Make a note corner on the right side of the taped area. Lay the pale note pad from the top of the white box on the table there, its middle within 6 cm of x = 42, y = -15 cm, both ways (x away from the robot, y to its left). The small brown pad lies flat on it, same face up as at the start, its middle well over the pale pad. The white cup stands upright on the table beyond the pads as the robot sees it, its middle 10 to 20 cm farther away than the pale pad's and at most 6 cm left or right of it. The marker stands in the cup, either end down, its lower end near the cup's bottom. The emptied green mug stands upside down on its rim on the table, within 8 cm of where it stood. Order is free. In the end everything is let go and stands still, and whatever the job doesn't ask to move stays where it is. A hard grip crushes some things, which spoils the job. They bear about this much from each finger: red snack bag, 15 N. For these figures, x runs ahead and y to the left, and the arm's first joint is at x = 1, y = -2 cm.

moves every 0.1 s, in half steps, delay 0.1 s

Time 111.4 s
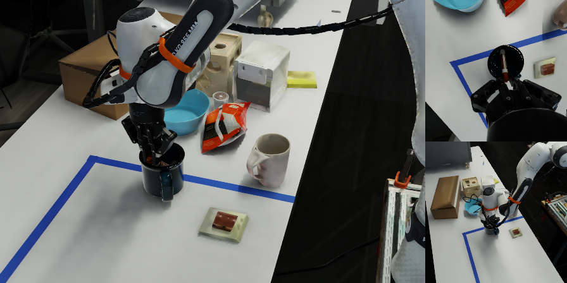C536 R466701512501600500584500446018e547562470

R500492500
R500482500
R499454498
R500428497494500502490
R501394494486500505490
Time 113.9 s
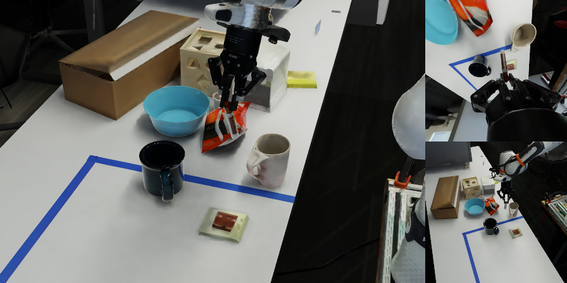C536 R510672521479592468582499443018e579541462

R574484504486492511490
R558484504488494511490
R551484504490494510490
R541484501490494510490
R536484498492492509490
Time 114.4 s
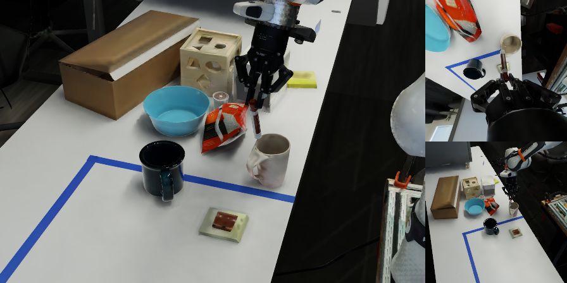C536 R523672523476590463582498443018e583540462

R532484499493492510490
R527484499493494510490
R520484500494494509490
R512484499494494509490
R509484498494494509490
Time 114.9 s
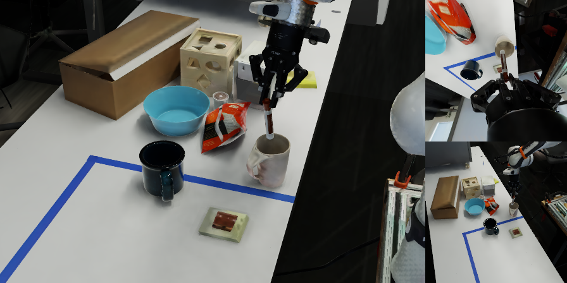C536 R530672523475588461582498443018e585540462

R508484497493494508490
R510484497493494508490
R512484499496494508490
R508484501496494508490
R503484500496494508490
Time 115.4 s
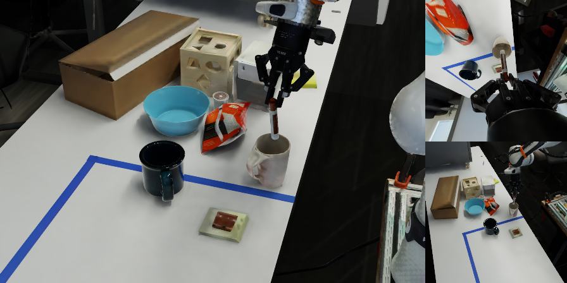C536 R532672524474588459582498443018e585540462

R496484498496494508490
R493484498496494508490
R493484498498494507490
R493484498498494507490
R493486500496496505490
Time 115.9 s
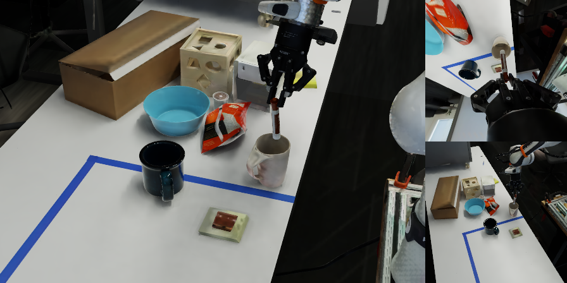C536 R533671523474587458583499445018e586540462

R495490504
R496494505
R498498507
R498502504
R497504502
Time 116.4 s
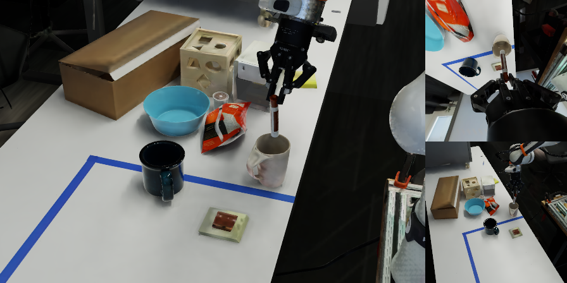C536 R532669523473586457584500446018e586540461

R497504502
R498504501
R497504502
R498506501
R498506501
R498504501
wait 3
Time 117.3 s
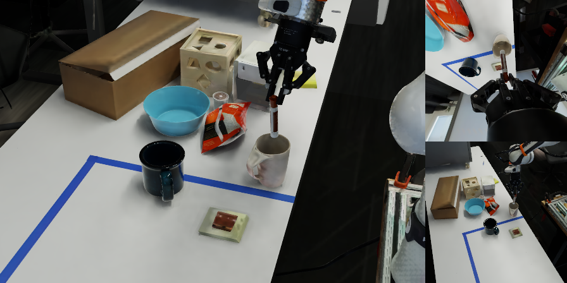C536 R532670523472586457584500446018e586540463

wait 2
R500510500
R500520500
R500548500
R498572501
R498592504
R498598501
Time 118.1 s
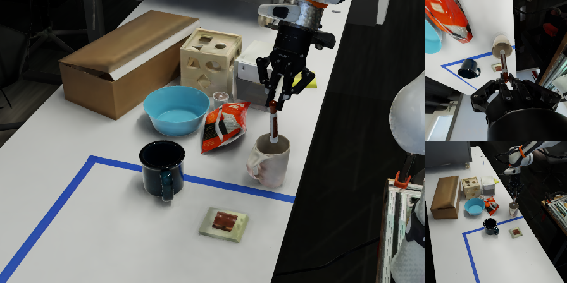C536 R532676523472585456583499445018e585542467

R498590501
R498576501506498501490
R498560504507498500490
R496548505507498500490
R496538505507498500490
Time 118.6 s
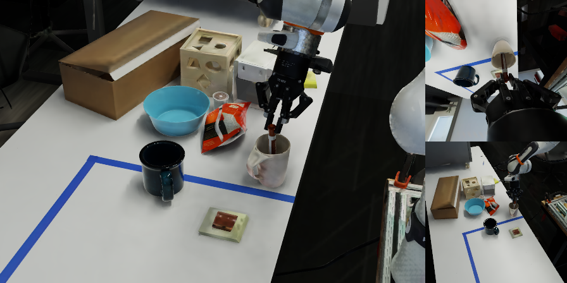C536 R532690523472585456583499445018e584547475

R496532505506498501490
R499526506506498501490
R498524507
R498524507
R496526505
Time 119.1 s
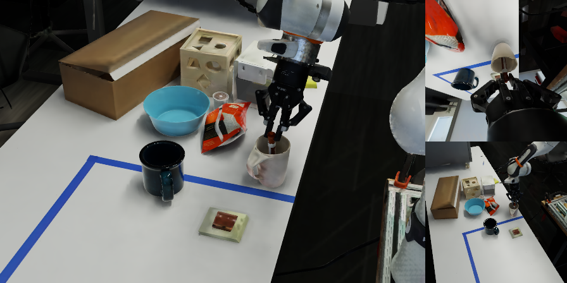C536 R532694523472585456583499445018e584549477

R496524505
R496518505
R495512506
R496508508504498499490
R496506508506498498490
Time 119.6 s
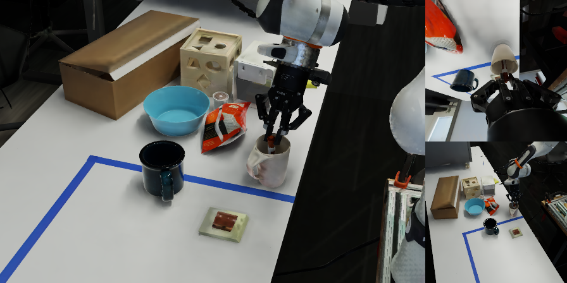C536 R532696523472585456583499445018e584551479

R496506505
R498504501
hold
R503502498
R503500498
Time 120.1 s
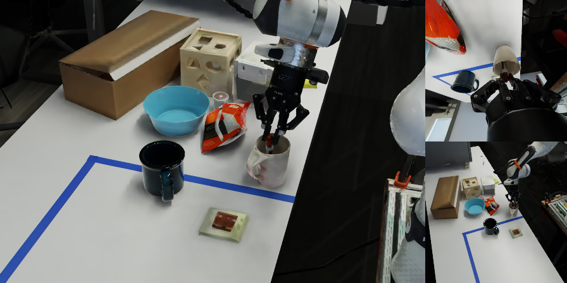C536 R531697524473586458584500445018e583551479

R503500498
R502500496
R502500496
R502500496
R502500496
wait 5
R500498500501500502516
R500498500501500502516
R500496500500500500516
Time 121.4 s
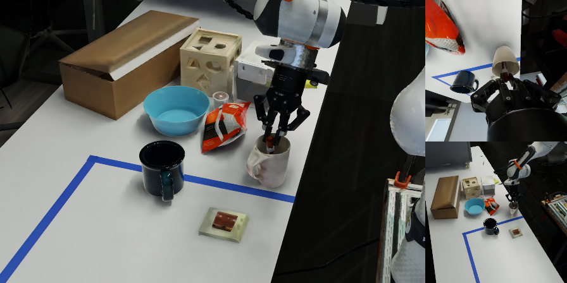C536 R532697523473586458584500446025e583551479

R500496500498500501509
hold
hold
hold
hold
